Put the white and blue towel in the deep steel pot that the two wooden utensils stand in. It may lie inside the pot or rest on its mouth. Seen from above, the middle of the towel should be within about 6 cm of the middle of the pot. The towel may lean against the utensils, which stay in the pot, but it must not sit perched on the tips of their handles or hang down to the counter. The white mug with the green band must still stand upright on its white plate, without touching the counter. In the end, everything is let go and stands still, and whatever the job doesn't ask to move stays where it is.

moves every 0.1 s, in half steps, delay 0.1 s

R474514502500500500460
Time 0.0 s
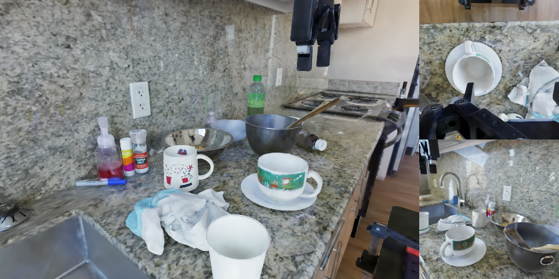C520 R547511360506600500433504426089e634429283

R446528504500502502460
R442530506500502502460
R428536506498504502464
R416538506498504502473
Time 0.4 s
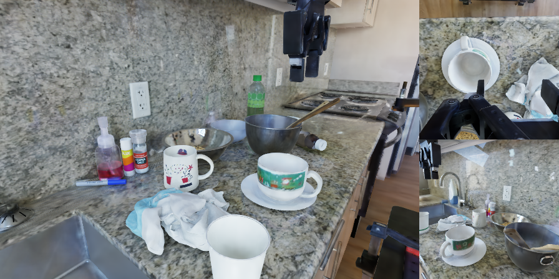C520 R541516361506600501434504425057e630427286

R408536508498504504483
R400538510498504504493
R398538510496506504500
R400538510496506502500
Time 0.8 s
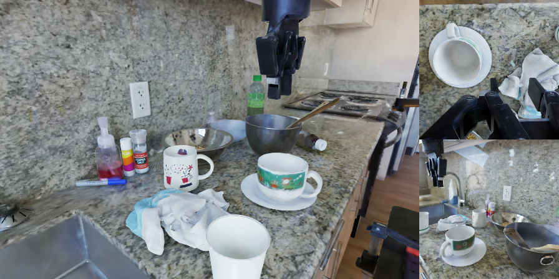C520 R530522361504600501434504425040e622425292

R398540512496506502500
R396544512498506502500
R398544510498506504500
R400546510498506504500
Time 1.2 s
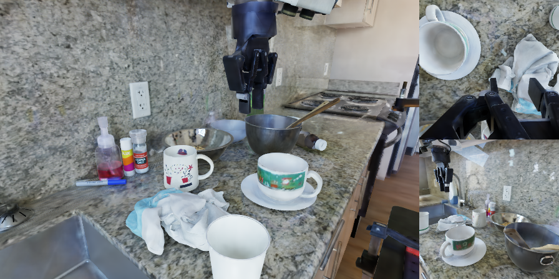C520 R517529362504600501433503426040e611424300

R400548510496506504500
R404548512498506504500
R404552512498506504500
R406556512498506502500
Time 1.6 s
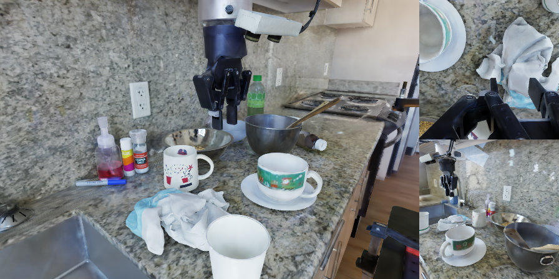C520 R506537363502600500432501427040e601425308

R408556512
R412564514
R420564516500504502500
R430562516
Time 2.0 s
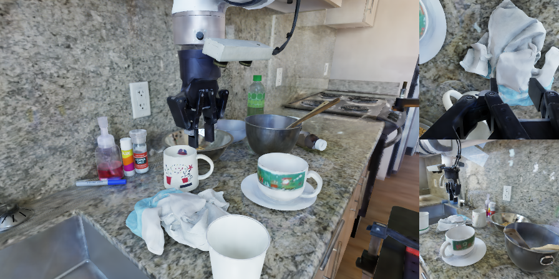C520 R495547363501600498431499428040e590428315

R444550516
R456540514
R464532514
R470528512
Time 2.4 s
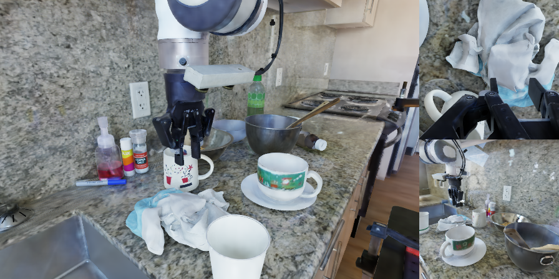C520 R490555364501600497431499428040e583431320

R476524512
R478520510
R480516510
R480514510
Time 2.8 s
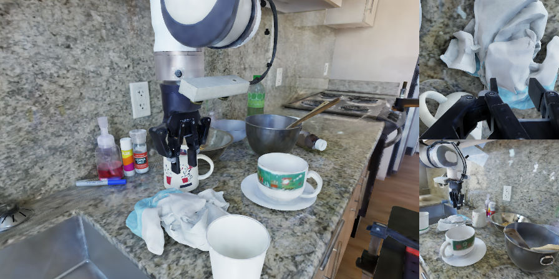C520 R488559364501600497431499428040e580432321

R480514510
R482514510
R484508510
R486502510
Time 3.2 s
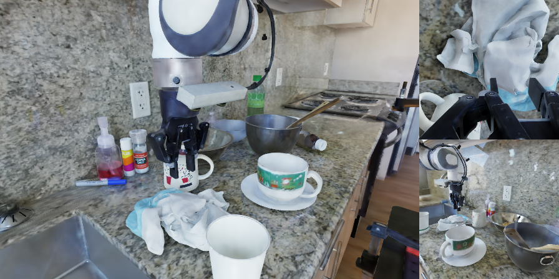C520 R487561364501600497431499428040e579433322

R486498510
R486496510
R486496510
R490498506
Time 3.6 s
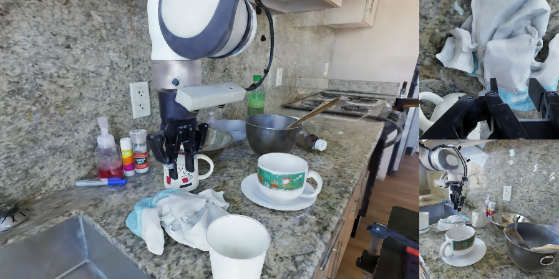C520 R486561365501600498430499428040e578434323

R492500504
hold
hold
hold
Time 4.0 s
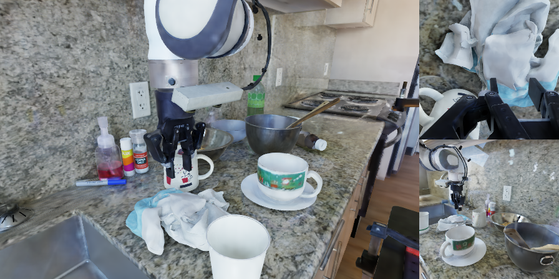C520 R485561365501600499430500429040e578434323

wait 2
R500520500
R498542502
R496560502500502502500
R496568502
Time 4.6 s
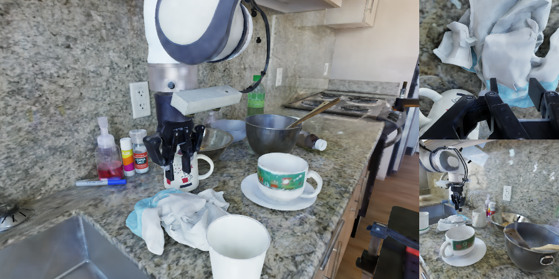C520 R484565366500600499430500429040e576436324

R498560502
R500550502
R500538502
R500528504
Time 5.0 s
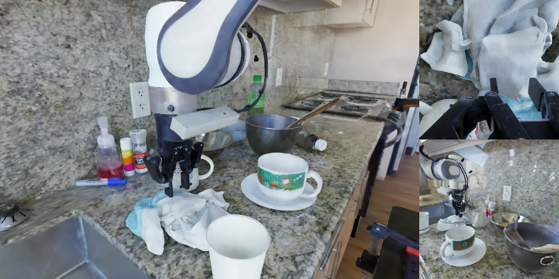C520 R484574366500600499430499429040e572439327

R500518504
R500516504
R500516504
R502516504
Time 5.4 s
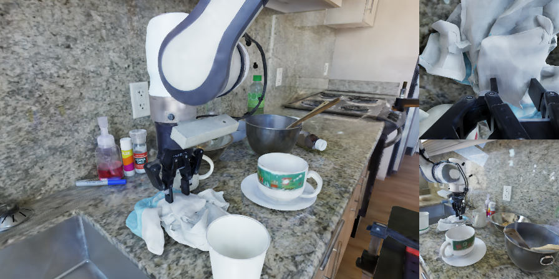C520 R484577366500600499430499429040e571440328

R502516504
R502518504
R502518502500500498460
R502516502500502498460
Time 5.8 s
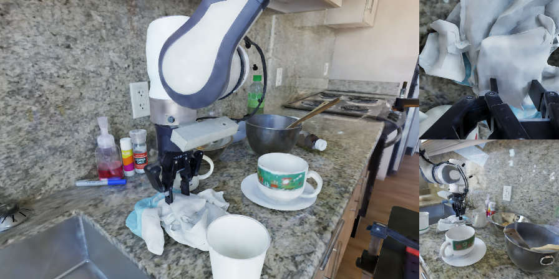C520 R484577366500600499430499429038e570440328

R502516502500502498462
R504516500500500498472
R504516498500500498482
R506518500500500498491
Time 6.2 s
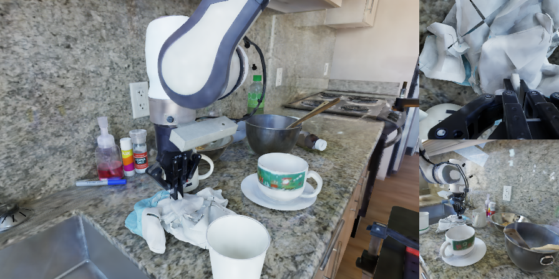C520 R483577366500600499429499429010e570440328

R506516500500500498491
R506514500500500498491
R506514500
R506514500
R506514500
R506514500
R506514500
R506514500
R506514500
R506514500
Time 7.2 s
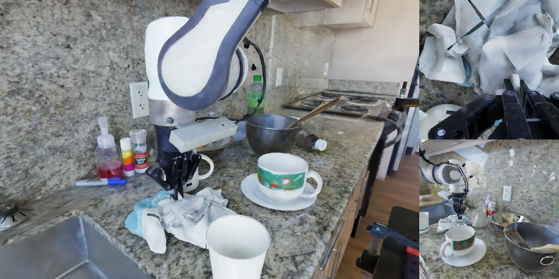C520 R483578366500600500429500430010e570441328

R506514500
R506514500
R506514498
R506514498
R506514498
R506514498
R506514498
R506514498
R506514498
R506488498
R504464498
R504422500504498504491
R506380498508500510491
R510342498512500514491
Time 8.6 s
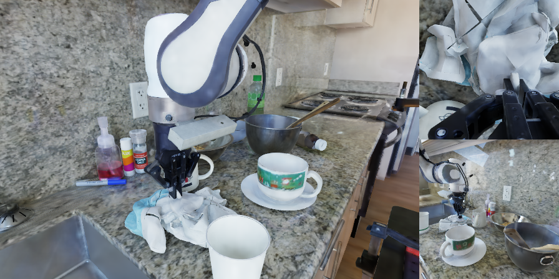C520 R481573367497600501429499429009e572438326

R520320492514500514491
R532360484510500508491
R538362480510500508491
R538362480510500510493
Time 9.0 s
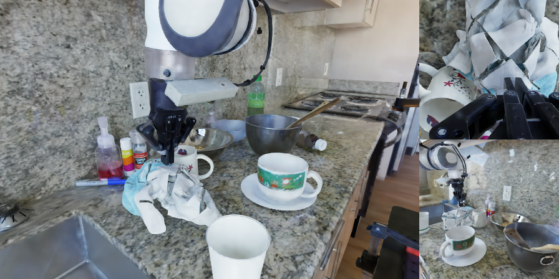C520 R479552369489599508429498429000e582432320

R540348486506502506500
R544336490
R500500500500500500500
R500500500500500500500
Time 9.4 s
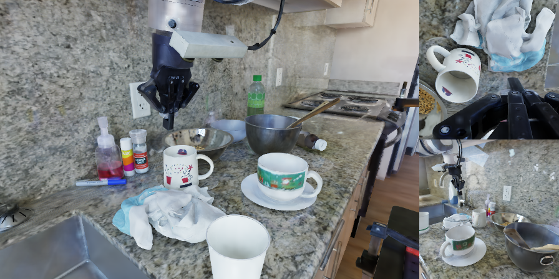C520 R480533369485598513429499429000e589428315

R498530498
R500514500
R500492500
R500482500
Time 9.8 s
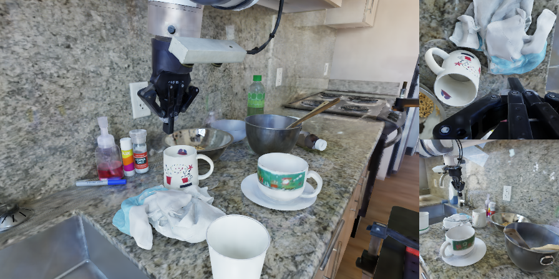C520 R480540369487598512429499429000e588428315

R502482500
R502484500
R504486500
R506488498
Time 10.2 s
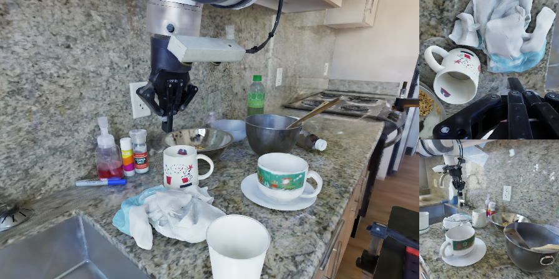C520 R479538369486598512429499429000e588428315

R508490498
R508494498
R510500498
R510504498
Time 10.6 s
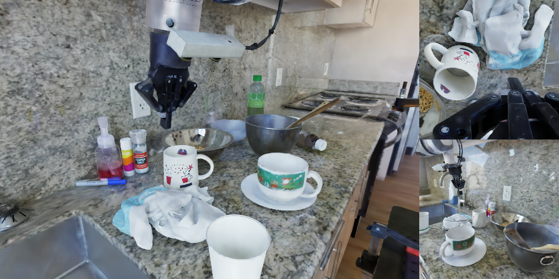C520 R479537369485598513429498429000e589428315

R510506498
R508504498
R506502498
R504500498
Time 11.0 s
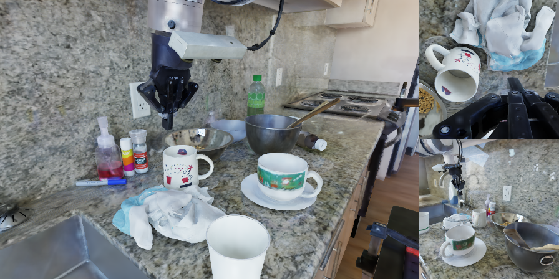C520 R480537369486598512429499429000e589428315

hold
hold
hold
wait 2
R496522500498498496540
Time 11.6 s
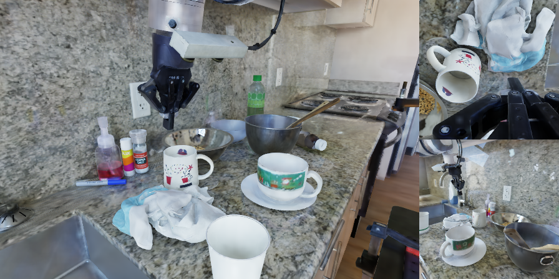C520 R480537369486598512429499429000e589428315

R492542500494494494540
R486570502492492490537
R478592504490490488528
R470606508488488488519
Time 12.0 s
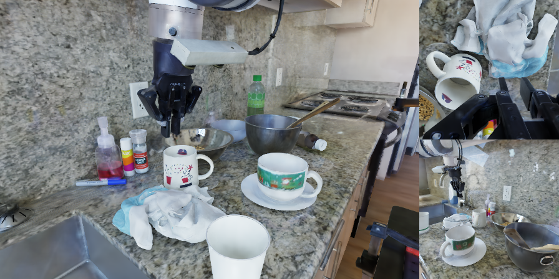C520 R482544368490599510430500429030e586429317

R462610512488488490510
R460580514492490494500
R458580516492490494500
R458580516492488494500
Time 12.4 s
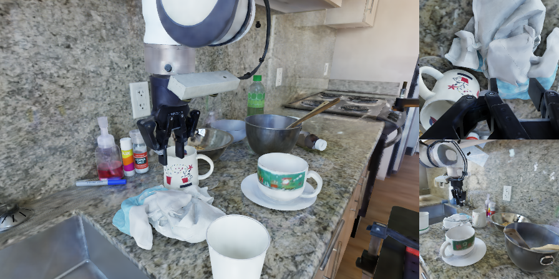C520 R481557368496600505432501426040e579434322

R462566514494490496500
R466568514492490496500
R470566512494490496500
R472560512494490496500
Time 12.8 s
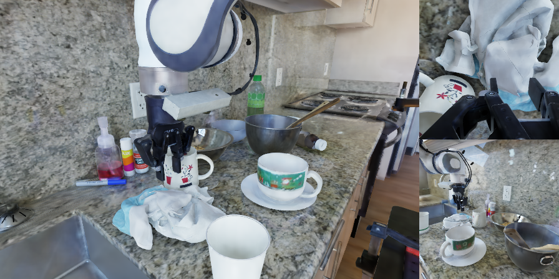C520 R479566368500600502434501424040e573438326

R474556512496492498500
R476550512496494500500
R476544512498494502500
R476536512500494504500
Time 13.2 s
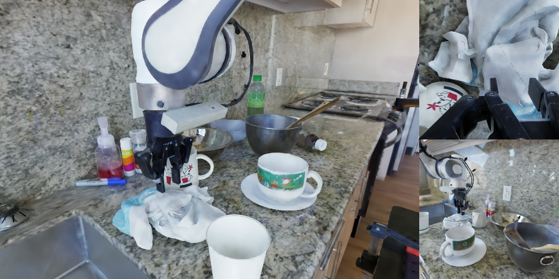C520 R479572368502600499435501424040e569441328

R474532512500494504500
R474532512500496504500
R474530512500496504500
R474532514500496506500
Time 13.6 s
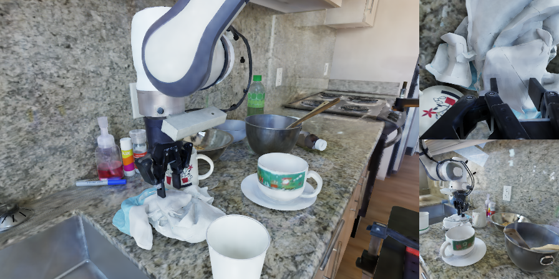C520 R479574368503600499436501423040e568442329

R474532514500496506500
R476528514502496506460
R476524512502496504460
R478520512502496504463
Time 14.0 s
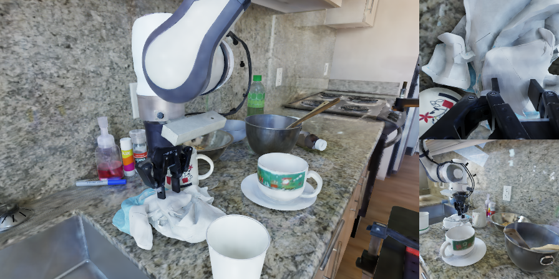C520 R479576368502600499436501423028e567443330

R478516512500496504473
R478516512500496504482
R478516512500496504491
R480516510500496504491
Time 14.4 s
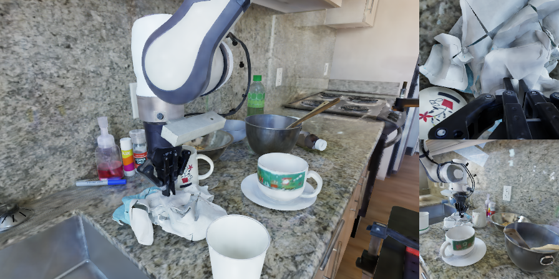C520 R478577368502600499436500423010e567443330

R484514508500498504491
R488510508
R490510506
R492510506
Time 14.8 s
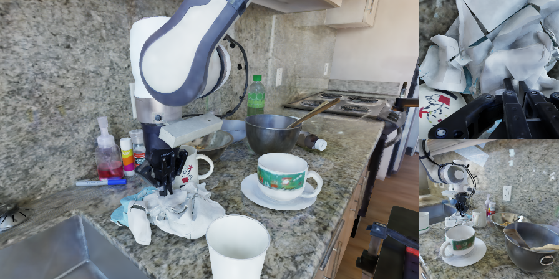C520 R477577369501600499437500422010e566444331

R494508504
R494508504
R494508504
R494508504
R494508504
R494508504
R494508504
R494508504
R494508504
R494508504
R496508504
R496508504
R496508504
R496508504
R498492502
R500476500
R502452498502500504491
R508430494504500506491
R516400488508500510491
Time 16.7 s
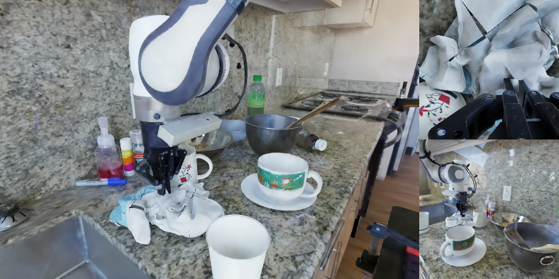C520 R475575370499600500437500422009e567443330

R524378482510500512491
R536358472512500514491
R544348464514500516491
R550342460514500516491
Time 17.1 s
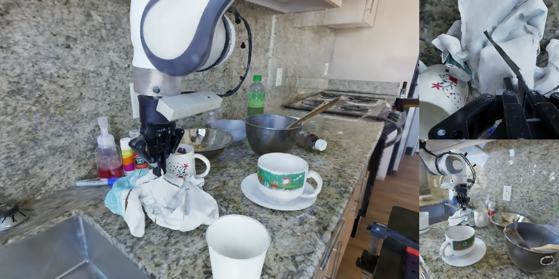C520 R474559371492599506438500422009e575437325

R556344458514502516491
R560346460510504512491
R564350462506506506491
R572356470500508502491
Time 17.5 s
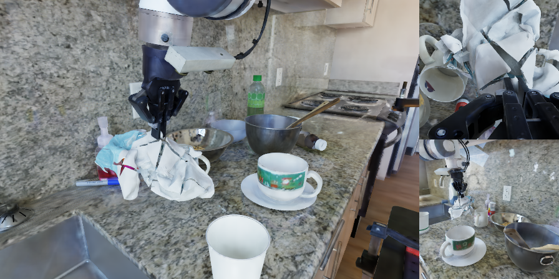C520 R476536369484598514439501421009e587429316

R578360478496512500491
R590372498494512498491
R598382518494512498491
R598406534494510498491
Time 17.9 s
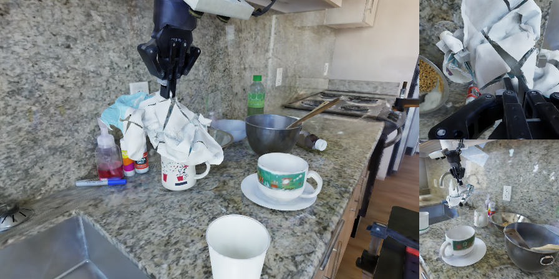C520 R484517371483597515435501424009e598425309

R594428540492510498491
R584448536492508498491
R580464536490506498491
R578474538490506498491
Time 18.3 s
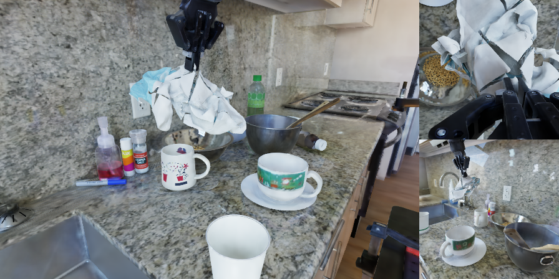C520 R494509382483597516431500427009e605424306

R576478538490506498491
R576482540492506500491
R576484542492506500491
R572486538492506500491
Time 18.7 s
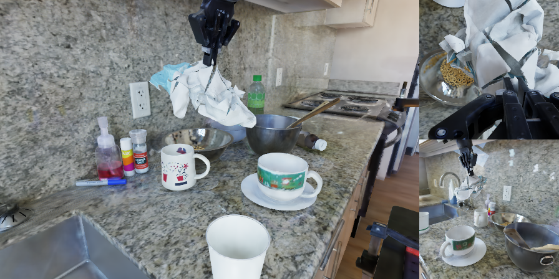C520 R504507393484597516429500430009e606424307

R572488540490506500491
R572488540490506500491
R568488538490506502491
R566488542490506502491
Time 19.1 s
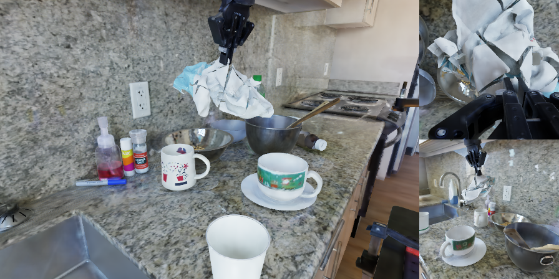C520 R513507404485597516427500432009e608424308

R564490544490506502491
R560492542490506500491
R558494546490506500491
R558494548490506502491
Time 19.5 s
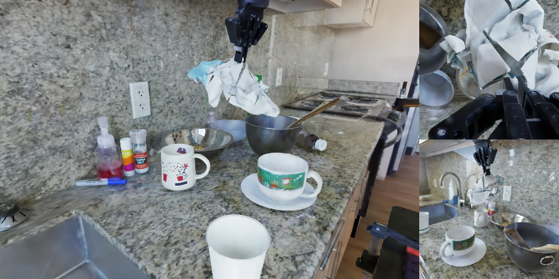C520 R523506414485597517424500434009e608424310

R554494546490506502491
R556494548490506502491
R556492550490506502491
R552492546488504502491
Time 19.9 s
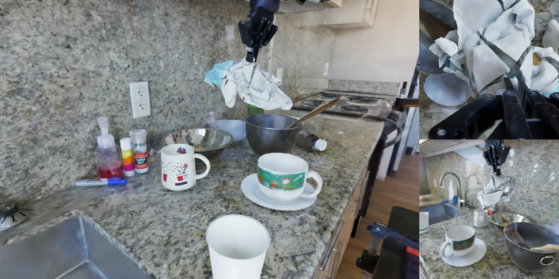C520 R532507425485597517422499437009e607424314

R552492548488504502491
R552492550490506504491
R550492550490506504491
R550494550490506504491
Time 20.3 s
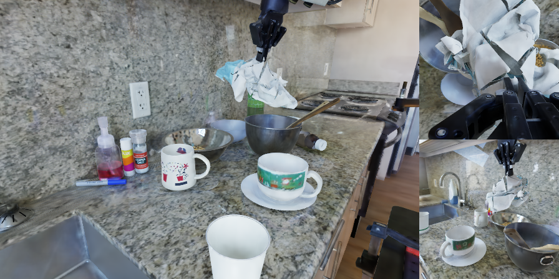C520 R541507436486598517420499440009e605425318

R550492552490506504491
R546492550490504504491
R544492548490504504491
R538494542490504504491
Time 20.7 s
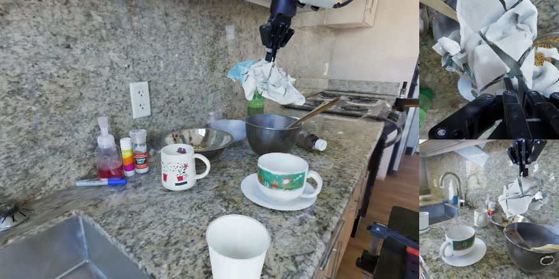C520 R550507446486598517419498442009e603427323

R532494534490504504491
R524494524490502506491
R510492508490502506491
R506498500490500506491
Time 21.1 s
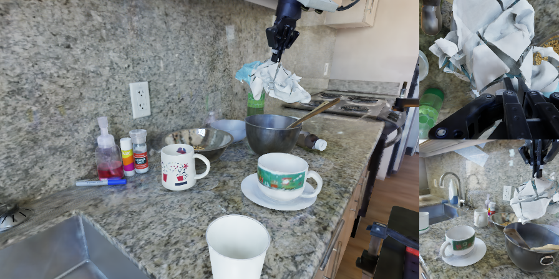C520 R556508454486598516417498444009e601428328

R502500496492500506491
R502504494492500506491
R504504494492500506491
R502504494492500506491
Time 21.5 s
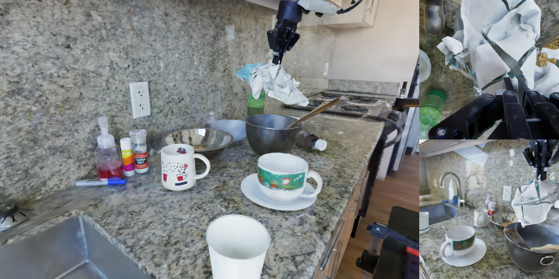C520 R557510455487598516417498444009e600429330

R502502496494500506491
R502502496494500506491
R500498494494500506491
R498494492494500506491
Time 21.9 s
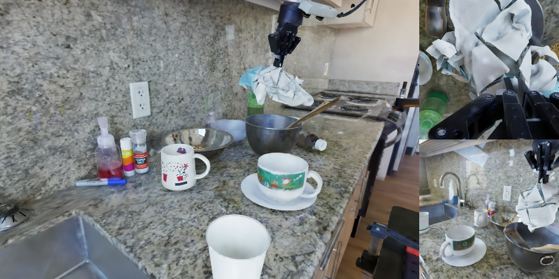C520 R558512457487598515417498444009e600430332

R494490490496500506491
R492488488496500506491
R492488486496500506491
R492488486496500506491
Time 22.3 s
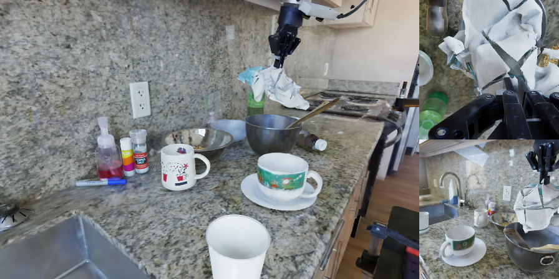C520 R558512457487598515417498444009e600430332

R494490484496500506491
R498492484496500504491
R502494486
R502494488
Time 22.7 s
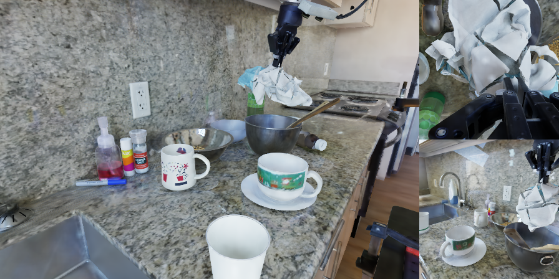C520 R557511456485598514417495444009e600430332

R502496492
R502498494
R502500496
R502502498
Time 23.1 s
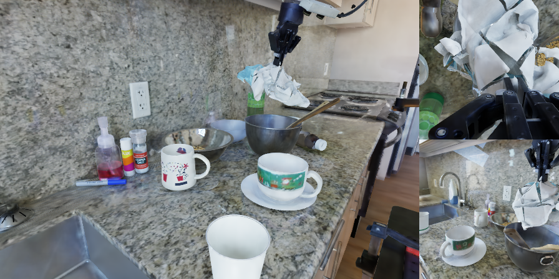C520 R557510456484598513417494444009e600430331

R502504498
R500504498
R500504498
R500504498
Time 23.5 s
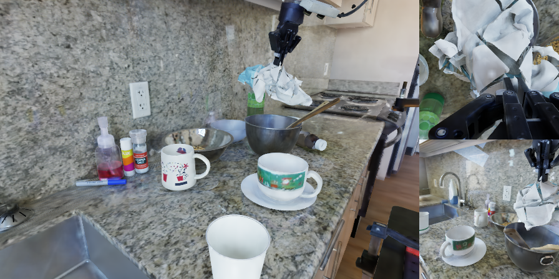C520 R558510455484598513417494444009e600430331

hold
hold
hold
hold
